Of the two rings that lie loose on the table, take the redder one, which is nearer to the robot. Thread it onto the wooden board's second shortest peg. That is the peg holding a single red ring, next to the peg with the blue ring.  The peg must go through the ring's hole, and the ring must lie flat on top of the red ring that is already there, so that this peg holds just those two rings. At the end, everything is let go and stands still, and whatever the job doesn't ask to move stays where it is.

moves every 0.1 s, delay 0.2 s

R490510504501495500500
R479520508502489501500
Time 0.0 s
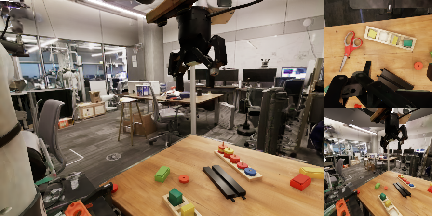C512 R520516341494597475435516574080e432417287

R470529512504485501500
R474522509504488501500
R471522509505487500494
R469522510506485500494
R464526512507483501500
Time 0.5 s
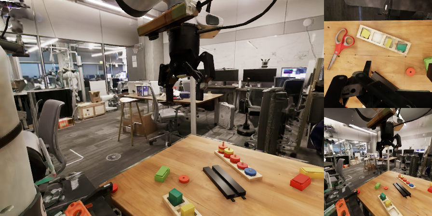C512 R513524344496597475426514566079e432417286

R471519509506487501500
R471520508506487500500
R470521510506485500500
R465526512507483501500
R472519509506487501500
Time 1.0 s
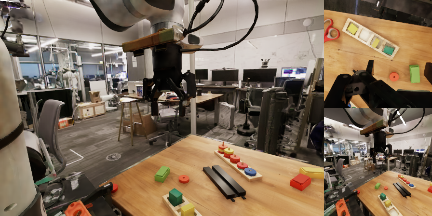C512 R503534348498598479415510552074e430417283

R471520509506487501495
R470521510506486501495
R466525512506483501500
R473519509505487500500
R472520509505487501500
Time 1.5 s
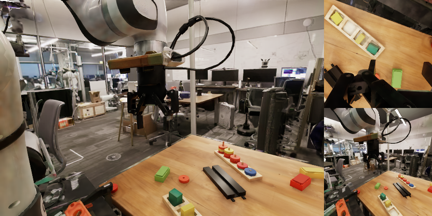C512 R492543352500599483407506536069e429418281

R471522511506486501500
R467527513507483502500
R474521510505487501500
R473523510504487501494
R471525512505486502494
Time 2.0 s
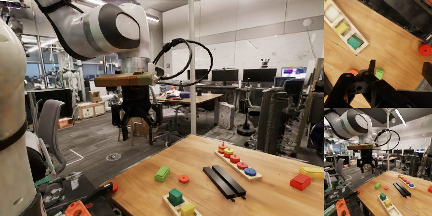C512 R482552355502599488402504519069e431418281

R467530514505483502500
R474523510504487502500
R473525510503487502500
R472526513504486502500
R469528514504485502500
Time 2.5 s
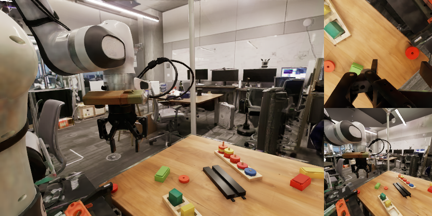C512 R472561359502600492400503503063e435417286

R474524511503487502500
R477522509503489502495
R481519509503490502495
R483517508503491502500
R485515507502492502500
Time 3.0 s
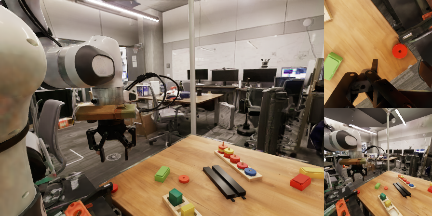C512 R463569362502600497401501487058e439416294

R487513506502493501500
R490510506502494501500
R491509506502495501500
R491508505502496501500
R492507505502496501500
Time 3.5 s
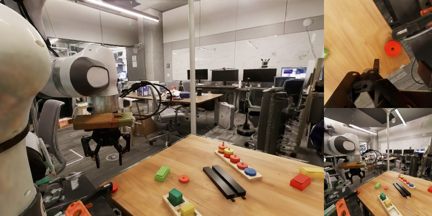C512 R459574364501600498402500479058e441416301

R492507505502496501500
R494505504502497500500
R497503504
R499501503
R499500503
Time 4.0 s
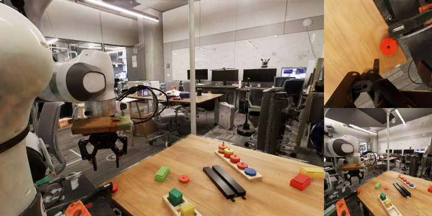C512 R457576365500600499403500476058e442417304

R499500503
R499500503
R499500502
hold
hold
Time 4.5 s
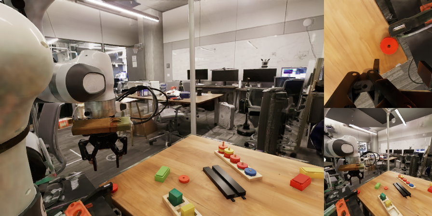C512 R456576365501600500403501475058e442417305

hold
hold
hold
R505509496
R510518493
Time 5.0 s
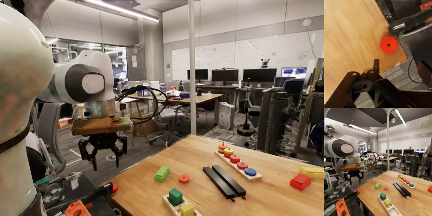C512 R456576365500600500403500475058e442417307

R511527492
R510531492
R508529494
R504526498
R503522502
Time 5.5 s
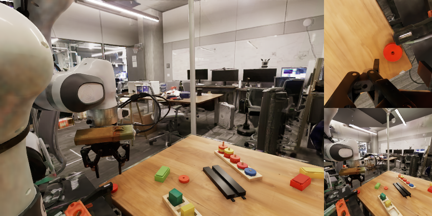C512 R459583363501600501403501475058e445419315

R503518504
R503515505
R503513505
R503512504
R503511504
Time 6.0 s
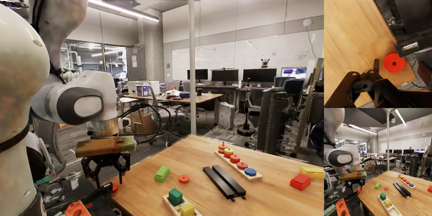C512 R459589362501600500403501475058e448423325

R503510504
R503508504
R503506504
R502504504
R502502504
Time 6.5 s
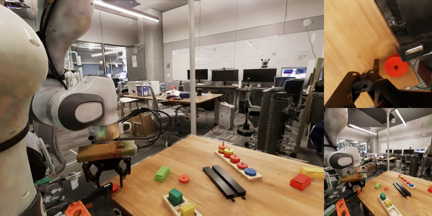C512 R459593362501600500403501475058e451425330

R502501503
R503500503
R503500503
R503500503
R501501502
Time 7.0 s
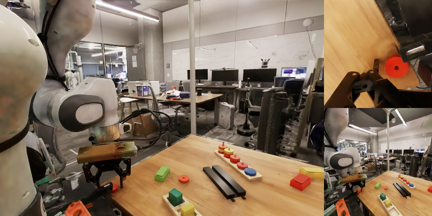C512 R459593363501600500403501475058e452426331

hold
hold
hold
hold
hold
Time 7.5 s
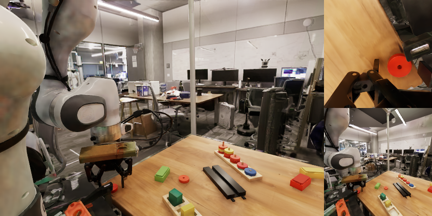C512 R460593363501600501403501475058e452426332

hold
hold
R500499499499500500460
R500499499499500500460
R500499499499500500460
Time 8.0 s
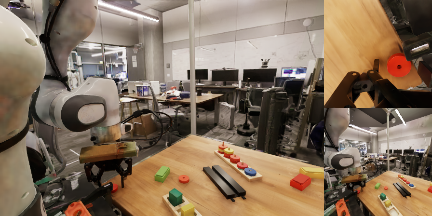C512 R459593363500600501403501475057e452426332

R500499499499500500460
R500499499499500500464
R500499499499500501465
R499499499499500501465
R500499499499500501465
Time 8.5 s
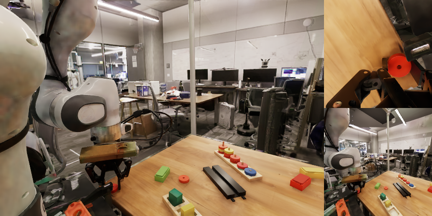C512 R460593363501600500403501474035e452426331

R500499499
R500499499
R499499499
R500499499
R500499499
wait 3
R503477500
R507454501
R525441506
R539434510
R545444509503502499490
R546457507502502499490
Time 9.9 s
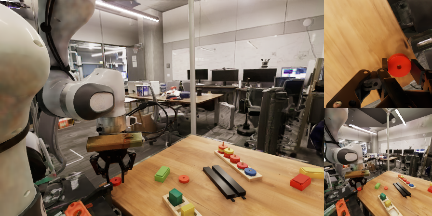C512 R466583365499600498404499473035e449421320

R544470506
R532482504
R533487506
R536490507
R543490509
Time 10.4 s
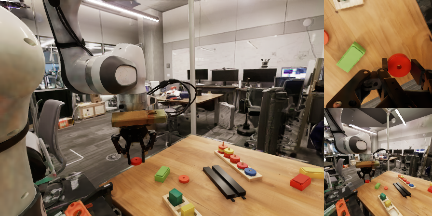C512 R480572368501600500403501476035e448417306

R535494507
R537497508
R538499509
R544499511
R535500509
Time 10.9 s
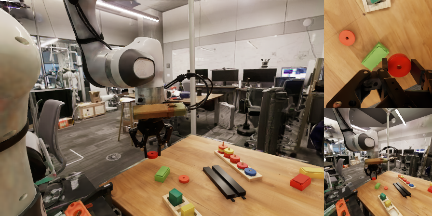C512 R495568371501600501403501476035e451418307

R537501509
R539502510
R544502512
R535502511
R536503512
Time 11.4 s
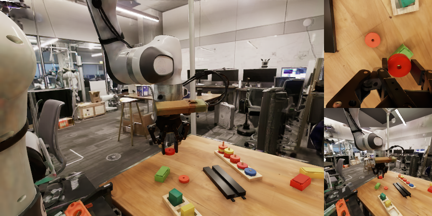C512 R508567373502600500403502475035e456419311

R537504513
R542504515
R533504513
R534504514
R536505515
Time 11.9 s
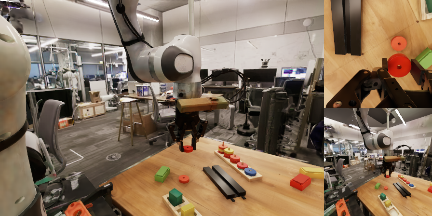C512 R525567376502600499403502475035e462422317

R541504517
R533504514
R534505515501500503490
R536506516501500503490
R541505518501500503490
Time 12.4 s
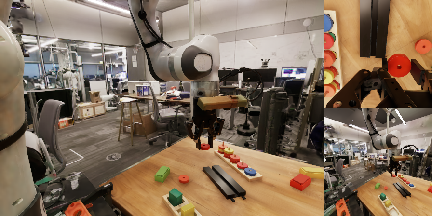C512 R538567378502600499403502475035e468426322

R532505516501499503490
R534506517501499503490
R536506518502499503490
R539506520502500503490
R532506518502500503490
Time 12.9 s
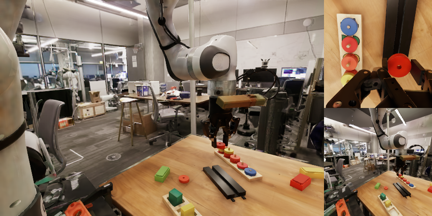C512 R552567380502600498403502475035e475430326

R528506518502500503490
R523506518502499503490
R520506518502499503490
R517506517502499503490
R513506516502499503490
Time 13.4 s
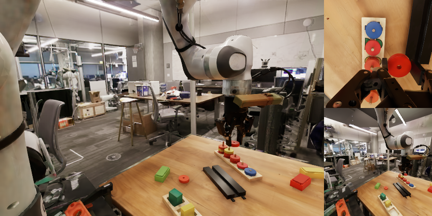C512 R565567383502600498403502475035e481436330

R510505516503499503490
R507505515503499503490
R506505514503500503490
R505505514503500503490
R505505514503500503490
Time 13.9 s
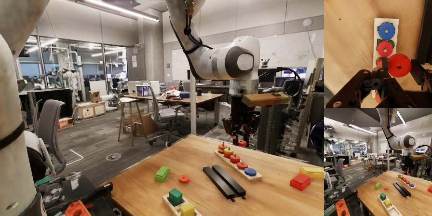C512 R571567384503600497403502475035e484439332

R502505514503499503490
R499505513503499503490
R497505513503499503490
R495504512503499503490
R495504512503499503490
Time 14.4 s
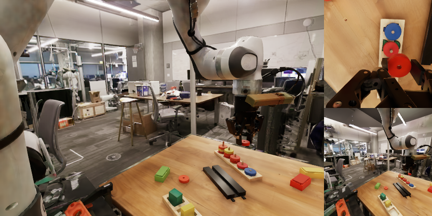C512 R574567385503600497403502475035e486441332

R494504512503499503490
R495504510503500503490
R497503506
R500501502
R501500500
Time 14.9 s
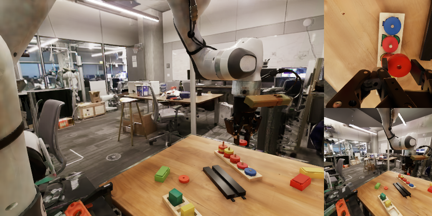C512 R572568388500600500403500475035e486442333

hold
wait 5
R500510498
R501520497
R502528496
R504531496
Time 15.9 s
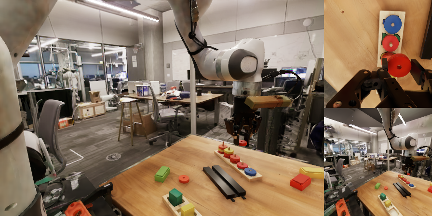C512 R572570387499600500403499475035e488443333

R506527498
R507523500
R508518502501499497490
R508514502501499497490
R507512502501500497490
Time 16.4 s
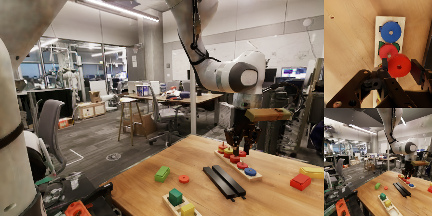C512 R572579385497600499403497475035e490447335

R507511502501500497490
R507511502502500497490
R507509502502500497490
R506507502
R506505503
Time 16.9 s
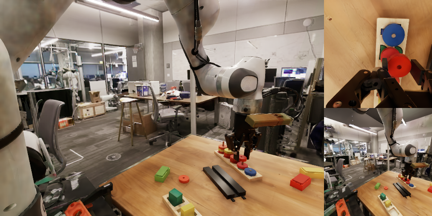C512 R572583385498600499403498475035e492449336

R506504503
R506503503
R505503503
R505503503
R505503503
R504503502
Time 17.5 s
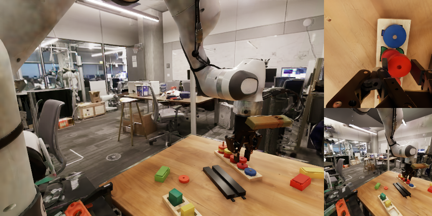C512 R573584385498600499403498475035e492449336

R502502501
hold
hold
hold
hold
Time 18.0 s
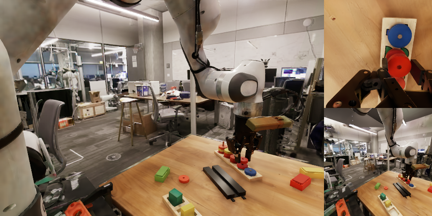C512 R574585386500600500403500475035e493450336

hold
R499500499
R499502499
R499503499
R499504499
R499504499
R499504499
R500504499
R500504500
R500504500
R501504500
R501504500
R502505501
R502505501
R502505501
R502505501
R502505501
R502504501
R502504501
R502504501
R502505501
R502504501
R502504501
R501497500
R499490499
R499490498
R499490498
R499492499
R499494499
R499495499
R499496499
R499497499
R499497499
R499497499
R499497499
R499497499
R499497499
R499497499
R499497499
R499497499
R499497499
R499497499
R499497499
R499497499
R499497499
R498498499
R498499498
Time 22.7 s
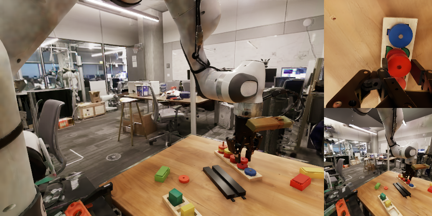C512 R574585386500600501403501475035e493450336

R498500498
R499500498
hold
hold
hold
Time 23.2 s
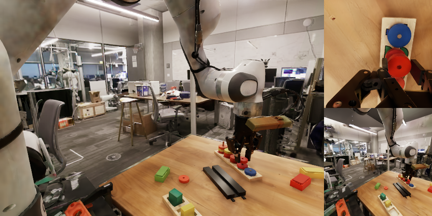C512 R574584386500600500403500475035e492450336

R500501500
R500502500
R500503500
R500504500
R500505500
R501505501
R501505501
R502505502
R503505502
R504505502
R504505503
R505505503
R505505503
R505505504
R505505504
R505505504
R505505503
R505505503
R504504503
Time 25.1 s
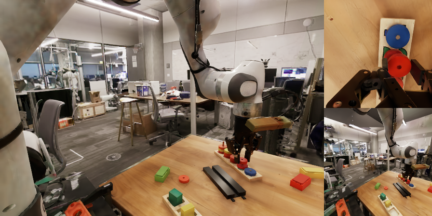C512 R573585385500600500403500475035e493450336

R503504502
R502504501
R501504501
hold
hold
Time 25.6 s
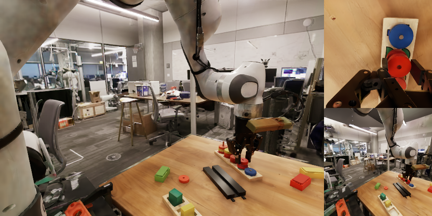C512 R574586386500600500403500474035e493451336

R500497500
R500497500
R499497500
R499498499
R499498499
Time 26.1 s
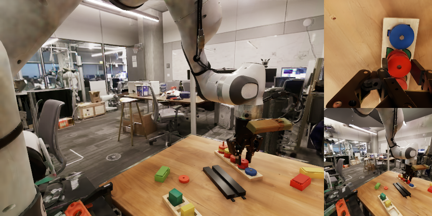C512 R575587386500600500403500475035e494452336

R499498499
R499498499
R499498499
R498498499
R498498499
R498498499
R498498499
R498499499
R498499499
R498500498
R498500498
R498503498
R498505499
R499506499
R499508500
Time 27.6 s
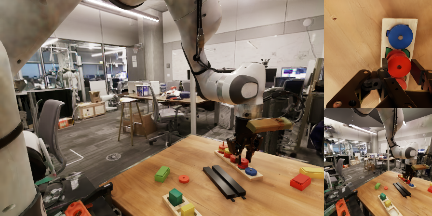C512 R575586386500600500403500475035e494451336

R500507500
R501506500
R502505501
R503505501
R503505501
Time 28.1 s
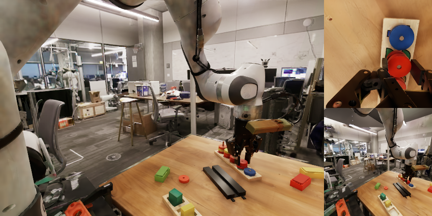C512 R573587386499600500403499475035e494451336

R503505501
R503504501
R503504502
R503502502
R503502502
R503502502
R502502501
R502502501
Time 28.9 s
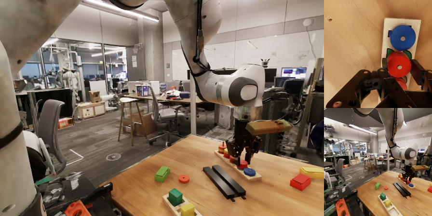C512 R574588386500600500403500475035e494452336

R502502501
R501502501
R501502501
R501502501500500500529
R501502501500500500529
R501502501500500500529
R501500501500500501521
R501497501500500501512
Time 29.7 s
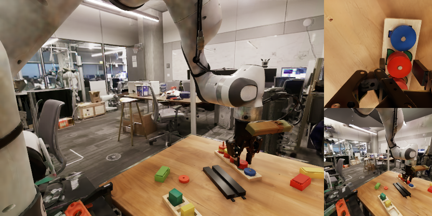C512 R574589386500600500403500475047e494452336

R501495501
R499495500
R497496499
R496497498
R496498498
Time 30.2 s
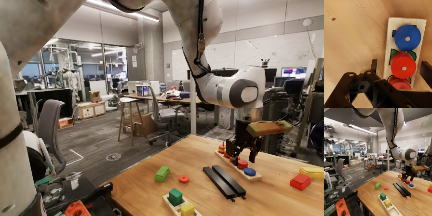C512 R575589386501600501403501475064e495453337

R497497498
R498497499
R498497499
R497485498
R495473497
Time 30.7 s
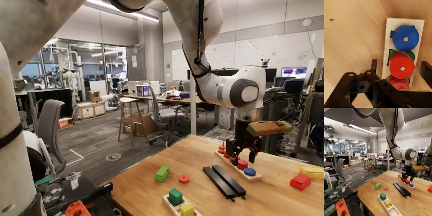C512 R575589386500600500403500475064e494452336

R493452495500500500516
R490436492500500499516
R485429488499500499514
R481428484499500499505
R483450485
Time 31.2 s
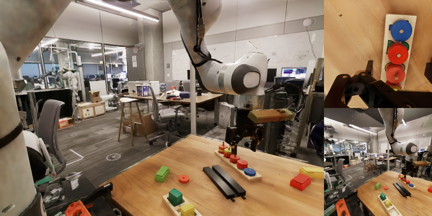C512 R574573387499600501403500474080e490446333

R486474487
R490494489
R494505491
R496507493
R498505495
